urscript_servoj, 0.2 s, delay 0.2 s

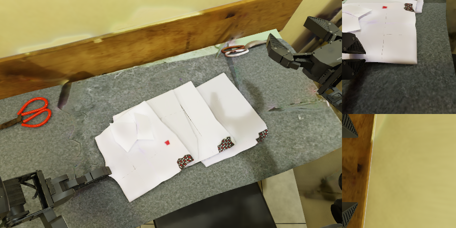R joints 6 -8 -12 -160 -17 73 4, 481 -237 280, 96 13 -25, 14 -99 3, 108. L joints -71 92 -93 -96 -54 -59 9, 289 337 39, 17 -68 -71, -17 69 -70, 9. Camera 204 146 718, 29 -9 -95, -29 -96 0
servoj([0.1048, -0.1400, -0.2035, -2.7969, -0.2931, 1.2697, 0.0640]) # right
rq_move(0) # right
servoj([-1.2315, 1.6124, -1.6238, -1.6751, -0.9485, -1.0245, 0.1602]) # left
rq_move(233) # left

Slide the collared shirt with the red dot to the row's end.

servoj([-1.2538, 1.5333, -1.6006, -1.5450, -1.0996, -1.1171, 0.3063]) # left
rq_move(255) # left
